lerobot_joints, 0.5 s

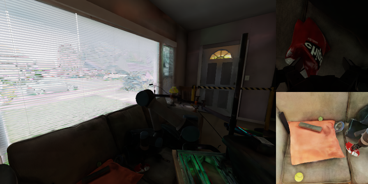R joints -163 -31 136 -195 -95 0, 315 217 79, 3 -8 -100, 29 -95 8, 85. Camera -258 950 905, 65 -74 -17, -75 -66 -1
{"j1.pos": -162.8, "j2.pos": -31.1, "j3.pos": 136.0, "j4.pos": -195.4, "j5.pos": -94.8, "j6.pos": 0.3, "grip.pos": 100}

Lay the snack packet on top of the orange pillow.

{"j1.pos": -165.7, "j2.pos": -30.0, "j3.pos": 138.3, "j4.pos": -198.6, "j5.pos": -94.9, "j6.pos": -2.7, "grip.pos": 100}
